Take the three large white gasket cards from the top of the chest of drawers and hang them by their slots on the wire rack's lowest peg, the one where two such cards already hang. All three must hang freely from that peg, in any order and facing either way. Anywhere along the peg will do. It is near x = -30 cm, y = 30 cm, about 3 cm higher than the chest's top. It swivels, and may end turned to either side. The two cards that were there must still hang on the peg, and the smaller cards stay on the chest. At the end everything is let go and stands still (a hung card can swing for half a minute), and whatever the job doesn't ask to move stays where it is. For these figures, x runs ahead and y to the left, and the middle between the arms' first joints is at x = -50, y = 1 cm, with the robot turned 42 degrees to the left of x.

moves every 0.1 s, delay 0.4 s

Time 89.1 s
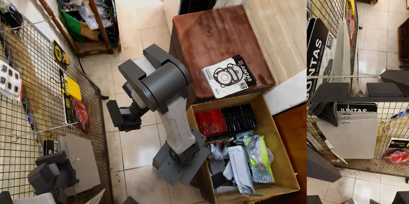C572 R470706291436569466461509592040 L420718247488584553596496527002

L501497501
L501498502501501500514
L501499502501501500513
L502500502501501499512
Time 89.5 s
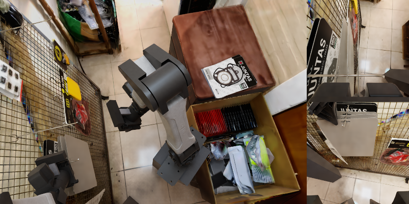C572 R470706291436569466461509592040 L419718246485585551596500528002

L502500501
L502501501
L502501501
hold
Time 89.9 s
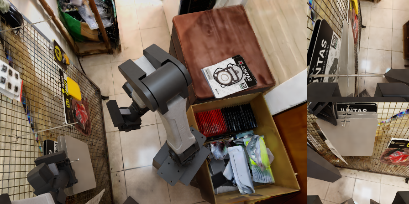C572 R470706291436569466461509592040 L418717246485585551596501527015

hold
hold
L501495498
L501489496
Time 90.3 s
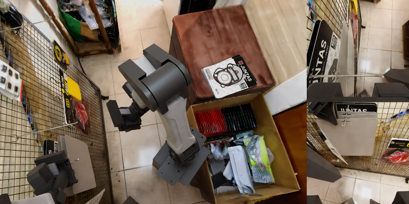C572 R470706291436569466461509592040 L419717247486585551596500527015

L502475491
L503464487
L508458485499499500506
L513459484498499499506
